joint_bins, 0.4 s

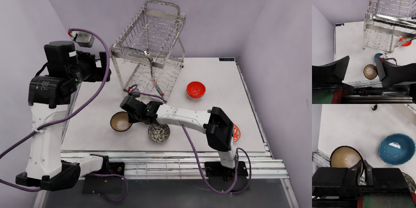R joints 66 116 97 -30 17 45, 236 169 125, 52 45 -73, 36 -88 -30, 8. L joints -9 72 104 -61 -2 -2, 306 260 401, 87 -11 -48, -12 -99 1, 85. Camera -123 24 856, 51 2 -86, 0 -100 -3

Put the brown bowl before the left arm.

137 170 180 124 130 125 0 128 128 128 128 128 128 255
